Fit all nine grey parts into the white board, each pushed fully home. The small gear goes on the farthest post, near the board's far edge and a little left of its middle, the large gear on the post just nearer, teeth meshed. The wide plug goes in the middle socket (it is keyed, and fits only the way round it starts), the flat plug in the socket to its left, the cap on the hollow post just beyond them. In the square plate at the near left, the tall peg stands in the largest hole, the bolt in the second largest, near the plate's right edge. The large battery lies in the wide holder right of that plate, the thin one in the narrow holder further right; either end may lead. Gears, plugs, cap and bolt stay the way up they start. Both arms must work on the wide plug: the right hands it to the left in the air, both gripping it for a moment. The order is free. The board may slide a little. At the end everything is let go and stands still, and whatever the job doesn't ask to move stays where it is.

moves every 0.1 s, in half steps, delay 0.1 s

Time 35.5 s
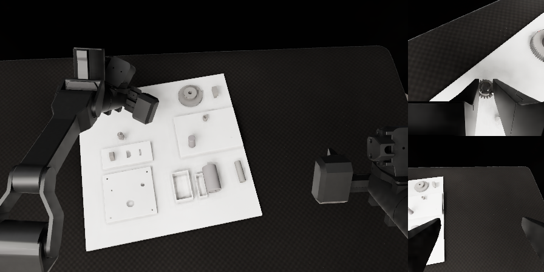C565 R559624301496564577600500504086 L459685365532573560588500452012

L502510502
L500508500
hold
hold
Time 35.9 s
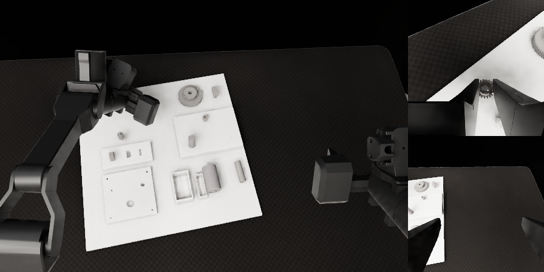C565 R559624301496564577600500504086 L459686365533574559587500452012

hold
L500506500
L498516500
L498520500
L498516500
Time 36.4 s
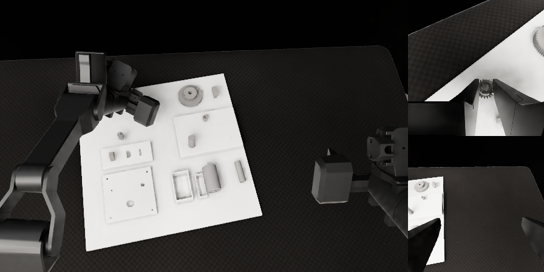C565 R559624301496564577600500504086 L459688365533573560587501452012

L500508498
L500504498
hold
hold
